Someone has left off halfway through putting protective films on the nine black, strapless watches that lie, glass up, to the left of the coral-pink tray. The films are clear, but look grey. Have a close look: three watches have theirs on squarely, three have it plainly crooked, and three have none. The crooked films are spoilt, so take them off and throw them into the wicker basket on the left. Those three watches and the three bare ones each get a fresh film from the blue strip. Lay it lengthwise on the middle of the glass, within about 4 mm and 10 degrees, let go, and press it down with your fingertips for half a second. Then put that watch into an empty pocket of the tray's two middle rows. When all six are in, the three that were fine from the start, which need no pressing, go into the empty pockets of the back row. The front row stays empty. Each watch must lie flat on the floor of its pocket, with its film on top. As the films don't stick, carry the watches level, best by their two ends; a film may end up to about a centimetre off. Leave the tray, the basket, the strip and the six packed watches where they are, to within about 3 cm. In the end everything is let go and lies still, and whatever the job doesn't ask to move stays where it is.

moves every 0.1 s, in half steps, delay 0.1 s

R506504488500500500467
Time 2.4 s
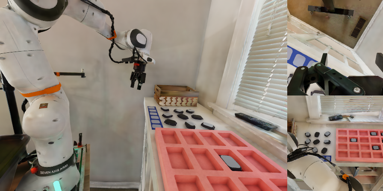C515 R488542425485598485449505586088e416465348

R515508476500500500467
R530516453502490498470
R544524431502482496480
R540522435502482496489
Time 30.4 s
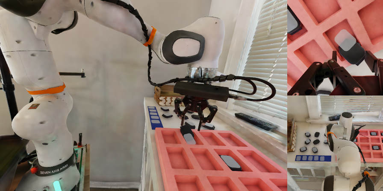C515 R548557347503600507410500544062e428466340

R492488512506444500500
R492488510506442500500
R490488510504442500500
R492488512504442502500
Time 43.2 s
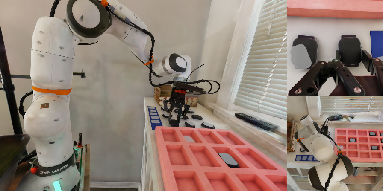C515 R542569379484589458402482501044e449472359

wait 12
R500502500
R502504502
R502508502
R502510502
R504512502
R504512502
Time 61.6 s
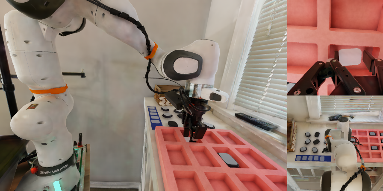C515 R549571345500600500492500600049e434467342

R508514496
R508514496
R508514496
R508514496
R508514496
R508514496
R508514496
R508514496
R508514496
R508514496
R508514496500500500460
R508514496500500500460
R508516494500500500460
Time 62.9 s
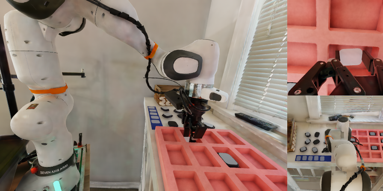C515 R549571345500600500492500600043e434467342

R508516492500500502460
R508516492500500502460
R508516492500500502460
R508516492
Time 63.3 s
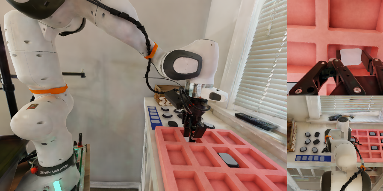C515 R549571345500600500492500600043e434467342

R508516492
R508516492
R508516492
R508516492
R508516492
R508516492
R508516492
R508516492
R508516492
R508516492
R508516492
R506506494
R502498494
R502488494
R502478494
R502466494
R502454494
R500442500
R494434506
R483440535
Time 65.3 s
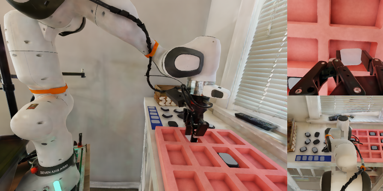C515 R550567345501600500493500600043e433466342

R472448563
R465460589
R461468599
R461474587
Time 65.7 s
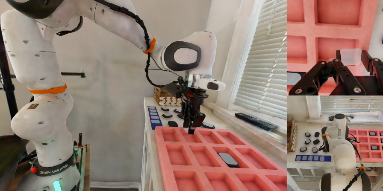C515 R549563355501600500493500600043e432466343

R457478583
R455480581
R456480573500502502490
R458486567
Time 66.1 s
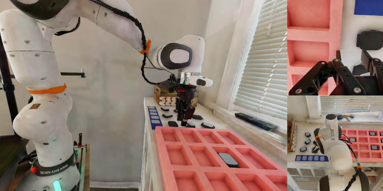C515 R546563366501600500493500600043e431466344

R460492555
R465496545
R473494531
R479498519
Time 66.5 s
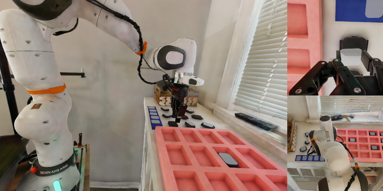C515 R543564375500600499493501600043e430466345

R486502510
R488506506
R488506506
R490506506
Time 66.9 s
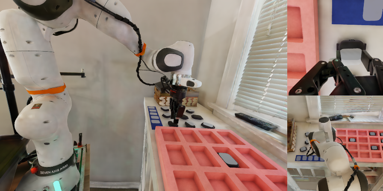C515 R541567376500600499493501600043e430466345

R492506506
R494502506
R496500506
R496498508
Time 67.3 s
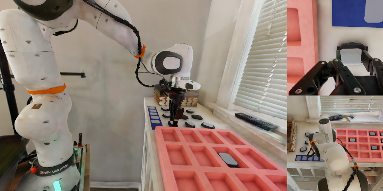C515 R541569376500600499493501600043e430466345

R496496508
R496494506
R496492506
R496490506
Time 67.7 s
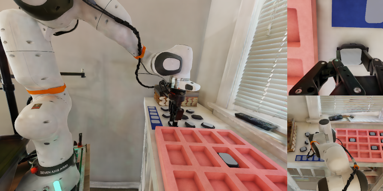C515 R541570376500600499493501600043e430466345

R496490508
R496490506
R496490506
R496490506
R496490506
R498490506
R498492502
R498496500
hold
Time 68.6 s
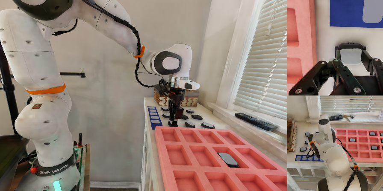C515 R541569377501600500493500600043e429466345

hold
hold
R496502500500502504490
R496502502500504502490
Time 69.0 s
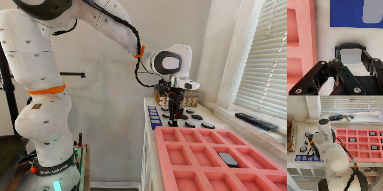C515 R540569376500600500493500600043e429466345

R500504502
R500506504
R500506504
R500508502
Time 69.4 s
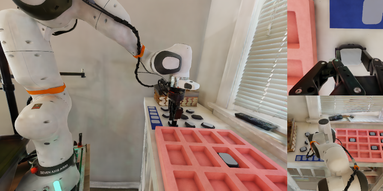C515 R540569376500600499495501600043e429466345

R500510502
R500512502
R500512502
R500512502
R500512502
R500512502
R502512504
R502508504
R504506504
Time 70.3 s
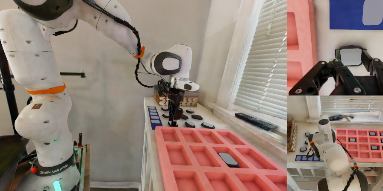C515 R540570376499600499495501600043e430466345

R504502502
R504502502
R504502502
R504502502
R502502500
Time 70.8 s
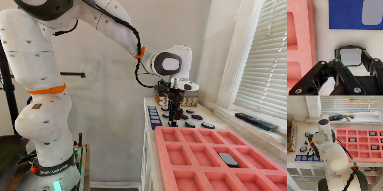C515 R540570377500600500495500600042e430466345

hold
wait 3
R502502500500500500517
R502502500500500500517
R502502500500500500517
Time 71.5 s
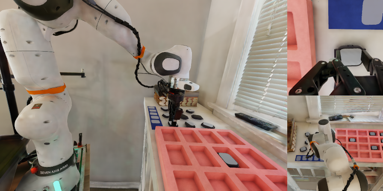C515 R540570377500600500495500600048e430466345

R500502498500500502511
R498496498
R498492498
R498492498
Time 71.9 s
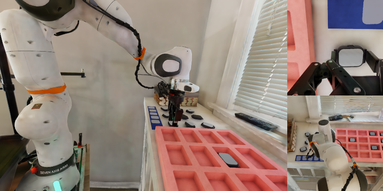C515 R540571377500600500495500600059e431466346

R498492498
R498492498
R498492498
R498492498
R496494498
R496488496
R496484498
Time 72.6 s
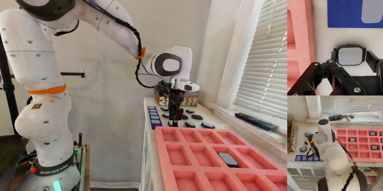C515 R541570377500600500495500600059e430466346

R498480498
R498480498
R502484498
R506488498
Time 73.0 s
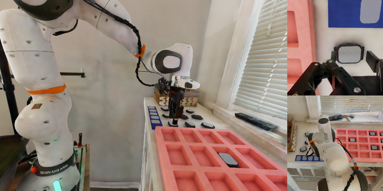C515 R540567377499600500495500600059e430466345

R508494498500500500460
R508498498500500500460
R506504498500500500460
R504508498500500500460
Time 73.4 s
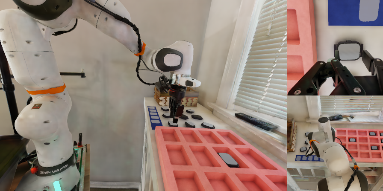C515 R541566377500600500495500600038e429466345

R504514498500500500463
R504518498500500500472
R504524498500500500481
R504530498500500500490
